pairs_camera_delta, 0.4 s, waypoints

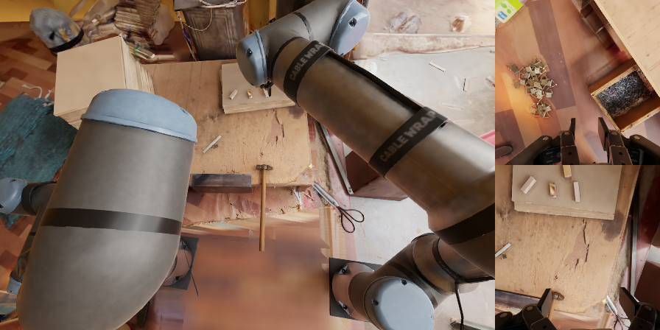R 112 -231 641, 7 37 92, 98 -20 1, 87. L -501 178 728, 7 37 93, 61 -75 26, 33. Camera 767, -7 -37 -93

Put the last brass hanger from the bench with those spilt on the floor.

R: position x=+0 y=+0 z=+0 grip=+1 | L: position x=+137 y=-96 z=+32 rotation rx=+0.0 ry=+0.1 rz=+0.0 grip=-1
